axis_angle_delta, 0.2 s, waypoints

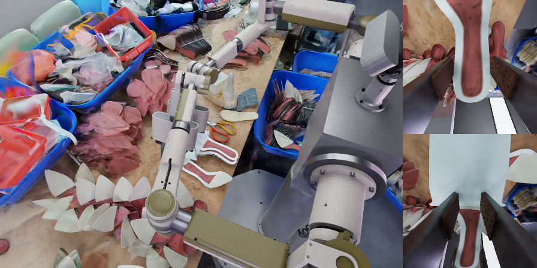R 476 45 183, -4 47 -88, -99 -13 -3, 29. L 463 156 240, -4 42 -91, -100 -3 3, 52. Camera 175 547 1073, 24 -53 -81, -91 -41 0

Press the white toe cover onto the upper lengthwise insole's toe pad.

right position: 0.0 0.0 -0.3; rotation: -0.78 0.52 0.35 0.1
left gripper: 2.6
